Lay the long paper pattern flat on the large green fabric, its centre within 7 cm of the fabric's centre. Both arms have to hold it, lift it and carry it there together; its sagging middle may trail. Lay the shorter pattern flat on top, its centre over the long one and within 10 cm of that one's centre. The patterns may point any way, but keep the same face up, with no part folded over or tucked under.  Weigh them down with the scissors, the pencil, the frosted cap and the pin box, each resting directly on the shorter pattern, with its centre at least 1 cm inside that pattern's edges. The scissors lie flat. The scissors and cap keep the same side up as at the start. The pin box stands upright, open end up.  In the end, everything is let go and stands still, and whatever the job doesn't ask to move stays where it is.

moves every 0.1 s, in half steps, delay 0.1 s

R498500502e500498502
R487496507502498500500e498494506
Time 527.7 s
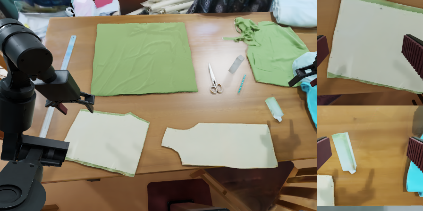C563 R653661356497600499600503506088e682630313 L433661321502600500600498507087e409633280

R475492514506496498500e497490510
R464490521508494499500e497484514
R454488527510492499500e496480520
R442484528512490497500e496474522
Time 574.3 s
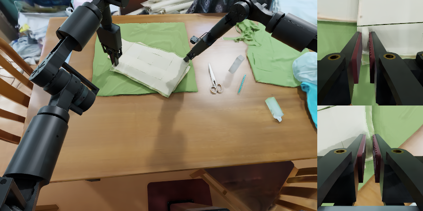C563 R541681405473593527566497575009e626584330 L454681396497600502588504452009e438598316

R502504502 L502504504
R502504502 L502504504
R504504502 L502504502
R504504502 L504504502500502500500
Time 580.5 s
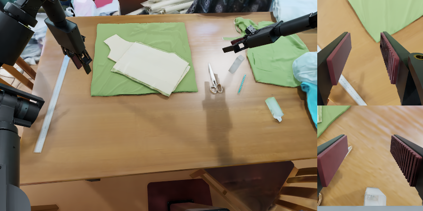C563 R587660406458580543572500570055e695576328 L429657367499600501587501451038e401599301

R552494450502498500500e561470465
R537496459e544476471
R522498476e525486484
R509498491e511494493
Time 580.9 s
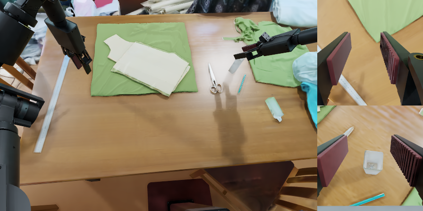C563 R596658396457579543571500570055e706570322 L429657367499600501587501451038e401599301

hold
hold
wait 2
R502510506500510500500
R505522512500522500500
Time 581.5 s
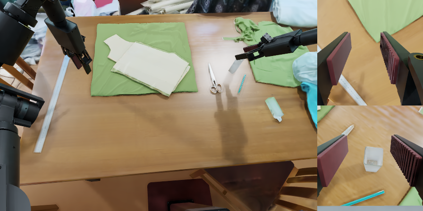C563 R597658396458579544572500569055e707570322 L429657367499600501587501451038e401599301

R501520510502518500500
R498522504
R500526500
R500530498
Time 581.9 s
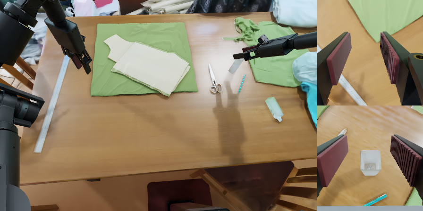C563 R597662398462578549579500561055e704573323 L429657367499600501587501451038e401599301

R500530500
R500530500
R500530498
R500530498
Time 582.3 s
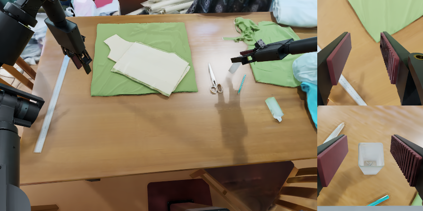C563 R597668398462578549579500561055e704575324 L429657367499600501587501451038e401599301

R500518498
R500506498500500500495
R500500500500500500495
R500500500500500500493
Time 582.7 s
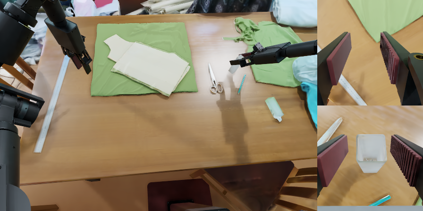C563 R597671398462578549579500561054e704577324 L429657367499600501587501451038e401599301

R500500500500500498493
R500500500500500498493
R498500500500500500493
R500500500500500500493
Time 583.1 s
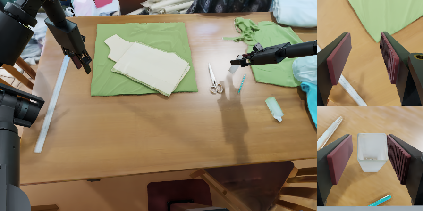C563 R597671398462579549579500561042e703577324 L429657367499600501587501451038e401599301

R502500500500500500493
R500500500500500500493
R500502500500500500493
R500500500500500500493
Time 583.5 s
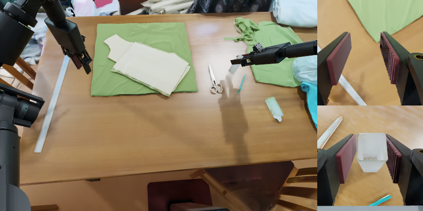C563 R597671398462579549579500561032e703577324 L429657367499600501587501451038e401599301

R500500500500500500493
R500500500500500500493
R500500500500500500493
R500500500500500500495
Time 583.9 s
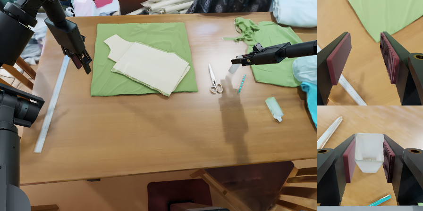C563 R597671398462579549579500561025e703577324 L429657367499600501587501451038e401599301

R500500500500500500495
R500490500500500500506
R500478500
R502472502
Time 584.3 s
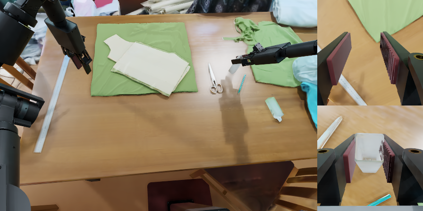C563 R598671397463579549579500561025e704577324 L429657367499600501587501451038e401599301

R500470502
R500470500
R500470500
R500470502
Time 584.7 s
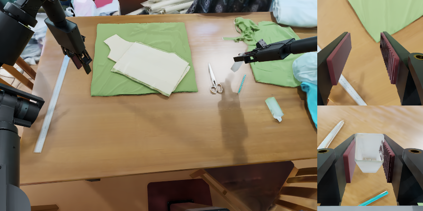C563 R598666397463579548579500561025e704574323 L429657367499600501587501451038e401599301

R500470502
R498470500
R498482500
R500494500
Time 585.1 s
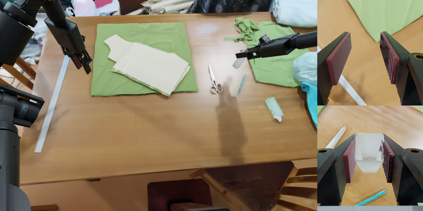C563 R598660397463579548579500561025e705571323 L429657367499600501587501451038e401599301

hold
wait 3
R492500503e496504504
R473500514500498502500e481510513
R444500524500498506500e462520523
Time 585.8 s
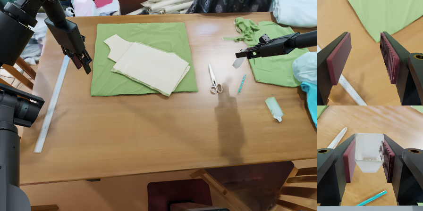C563 R597660397463579548579500561025e704571323 L429657367499600501587501451038e401599301

R417500530497500508500e439528533
R389500532497496508500e417532540
R367500530497494508500e397534540
R350500522497496508500e379532539
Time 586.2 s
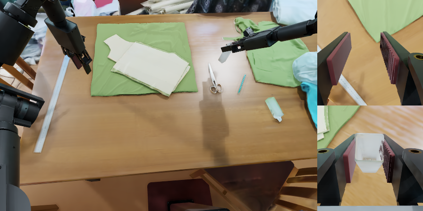C563 R578659405458577547578504563025e689577330 L429657367499600501587501451038e401599301

R335500509498494506500e363524532
R326500493498490502500e352516521
R323500478498490500500e345510508
R326498462500490500500e346502494
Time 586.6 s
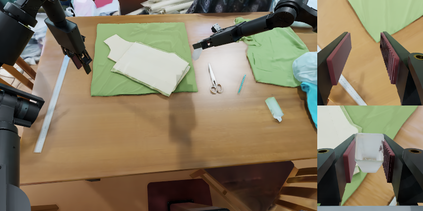C563 R545659407453577544574508566025e662582336 L429657367499600501587501451038e401599301

R337498451500488498500e351494482
R352500442502488494500e360488471
R368500438502490494500e371486462
R392498440502490494500e391486459
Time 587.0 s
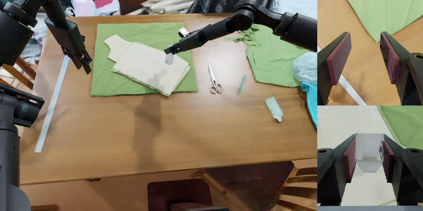C563 R513659397452578541569505572025e633581332 L429657367499600501587501451038e401599301

R416498447502492494500e413488461
R437498457502494494500e434490467
R464498473e462494479
R485500487e487498493
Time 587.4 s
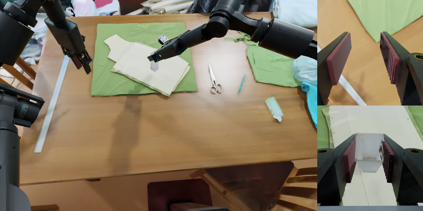C563 R497659388453579540565501576025e616579325 L429657367499600501587501451038e401599301

hold
hold
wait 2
R500518500e498510498
R500552502e494528494
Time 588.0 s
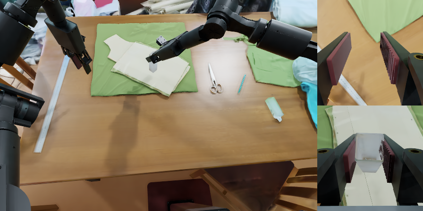C563 R497659387453579540565500576025e615579324 L429657367499600501587501451038e401599301

R498558500e495532492
R500536496e498518496
R500510498
hold
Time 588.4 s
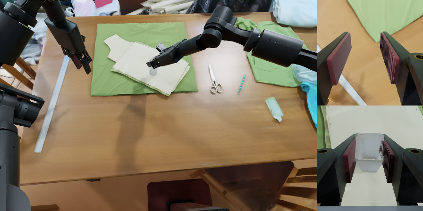C563 R497668388454579540565500576025e614583323 L429657367499600501587501451038e401599301

hold
hold
R500500500502500500529
R500500500502500500529
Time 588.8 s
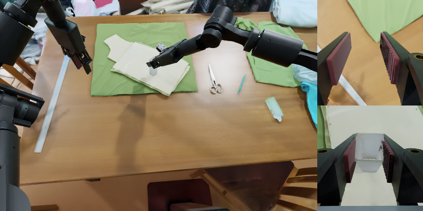C563 R497668388454579540566500575028e614583323 L429657367499600501587501451038e401599301

R500500498500498500522
R500500500500500500505
hold
hold
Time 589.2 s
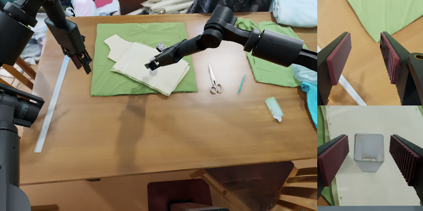C563 R497668388454579540565500576053e614583324 L429657367499600501587501451038e401599301

hold
R504488498
R506478494
R506474494
R506472494
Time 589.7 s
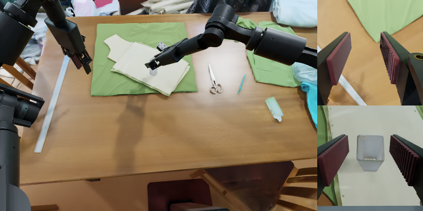C563 R497665387453579540565500576053e616582325 L429657367499600501587501451038e401599301

R506472494
R508472497
R511474493
R513476491
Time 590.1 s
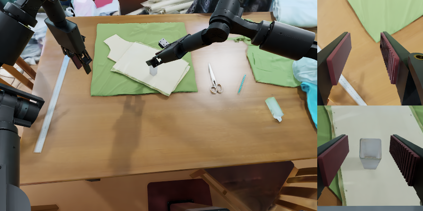C563 R499660386453579540565500576053e618579326 L429657367499600501587501451038e401599301

R513478491
R515476491
R515476489
R508486495
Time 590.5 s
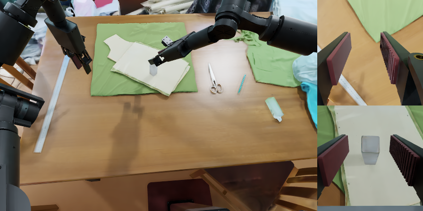C563 R502655383453579540565500576053e622576329 L429657367499600501587501451038e401599301

R502496500
hold
hold
R502502500e500500500
R510506501500496496500e504502502
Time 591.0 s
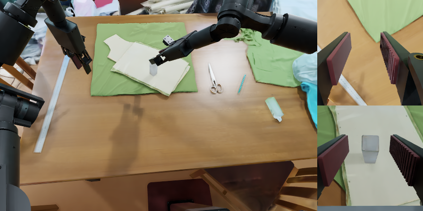C563 R502654383453579540565500576053e624575329 L429657367499600501587501451038e401599301

R524512502501492490500e508504505
R536518503501490488500e514506505
R542522503501486486500e519506508
R554528504501482482500e523508510
